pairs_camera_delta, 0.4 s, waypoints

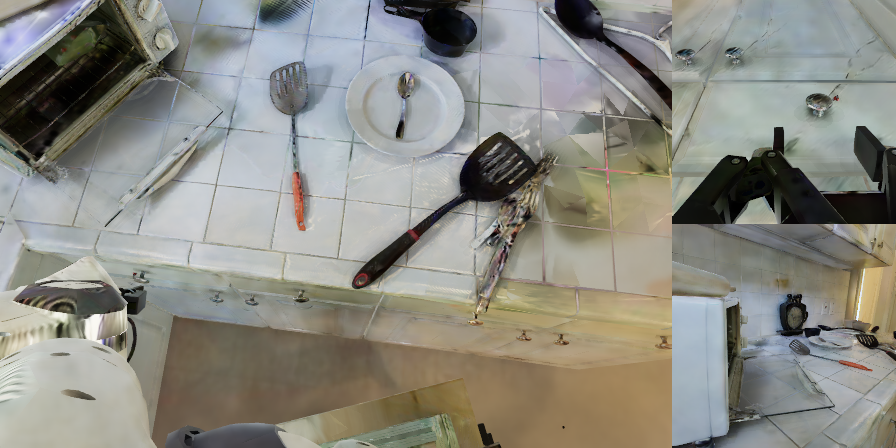R -358 112 805, 5 -2 100, -99 -11 5, 55. Camera 755, 0 -34 -94

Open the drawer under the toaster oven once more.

position x=-9 y=-6 z=+111 rotation rx=+2.8 ry=-0.1 rz=+0.1 grip=+1
